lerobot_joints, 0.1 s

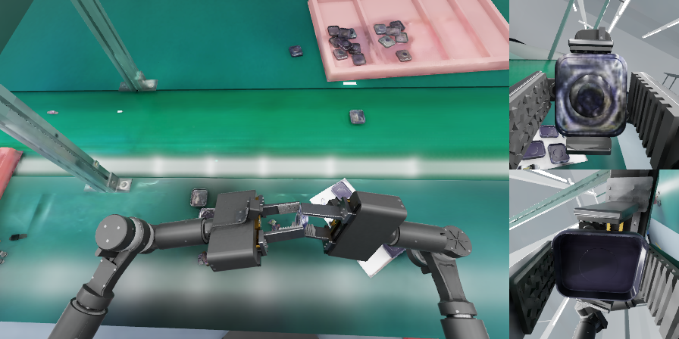R joints -84 97 93 -77 94 88 16, 479 -27 198, 8 98 18, -40 20 -90, 47. L joints -97 -97 115 -89 -95 59 62, 479 -11 200, 9 -98 19, -91 0 42, 46. Camera 367 45 636, 43 3 -90, 2 -100 -2
{"right_j1.pos": -84.0, "right_j2.pos": 97.0, "right_j3.pos": 92.8, "right_j4.pos": -77.0, "right_j5.pos": 93.7, "right_j6.pos": 87.6, "right_j7.pos": 16.4, "right_grip.pos": 59, "left_j1.pos": -97.0, "left_j2.pos": -96.5, "left_j3.pos": 114.7, "left_j4.pos": -89.1, "left_j5.pos": -95.0, "left_j6.pos": 59.0, "left_j7.pos": 62.1, "left_grip.pos": 58}

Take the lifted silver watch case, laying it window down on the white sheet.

{"right_j1.pos": -84.0, "right_j2.pos": 97.0, "right_j3.pos": 92.8, "right_j4.pos": -77.0, "right_j5.pos": 93.7, "right_j6.pos": 87.6, "right_j7.pos": 16.4, "right_grip.pos": 40, "left_j1.pos": -97.0, "left_j2.pos": -96.5, "left_j3.pos": 114.7, "left_j4.pos": -89.1, "left_j5.pos": -95.0, "left_j6.pos": 59.0, "left_j7.pos": 62.1, "left_grip.pos": 64}
